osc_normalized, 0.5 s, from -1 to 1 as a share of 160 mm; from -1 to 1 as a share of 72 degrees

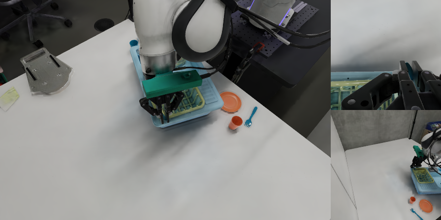R 657 58 144, 23 39 -89, 90 -43 5, 14. Camera 818 228 657, -32 -33 -89, -73 68 1

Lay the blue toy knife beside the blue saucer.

[0.045, -0.021, 0.137, -0.001, -0.017, -0.028, 1.00]
